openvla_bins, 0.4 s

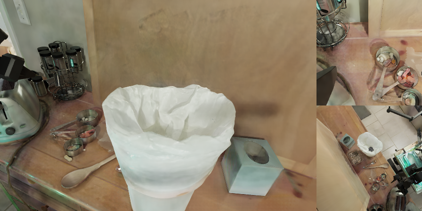R -396 -99 546, 30 15 94, 90 29 -33, 85. Camera 540, 7 -82 -57

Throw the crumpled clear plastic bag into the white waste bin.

143 139 141 127 143 151 180
